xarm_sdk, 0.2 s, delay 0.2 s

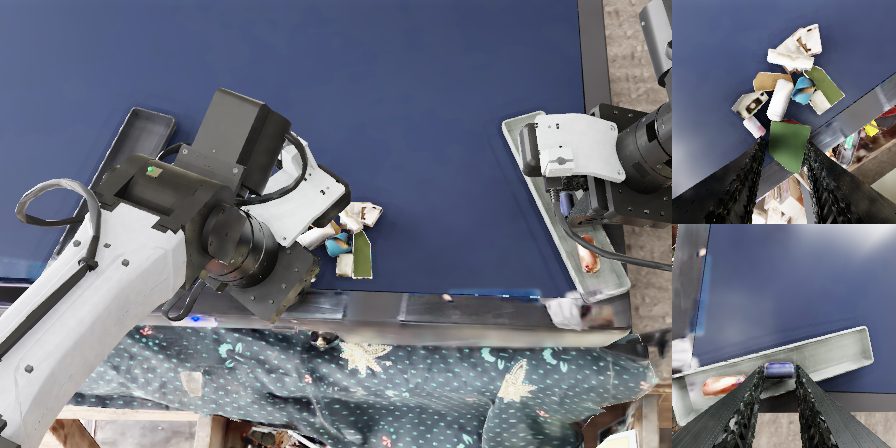R 469 -151 129, 10 45 -88, 99 4 13, 33. L 405 112 122, 27 -24 -93, -67 -74 0, 44. Camera -15 21 940, 50 5 -87, 1 -100 -5
right.set_servo_cartesian([469.3, -150.7, 128.8, 171.5, -26.5, 96.0])
right.set_gripper_position(301)
left.set_servo_cartesian([404.6, 111.9, 121.6, -179.8, -20.8, -42.0])
left.set_gripper_position(395)

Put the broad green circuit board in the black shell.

right.set_servo_cartesian([467.2, -146.0, 130.8, 171.6, -27.6, 96.4])
right.set_gripper_position(298)
left.set_servo_cartesian([402.9, 112.7, 119.6, -180.2, -20.3, -41.9])
left.set_gripper_position(273)
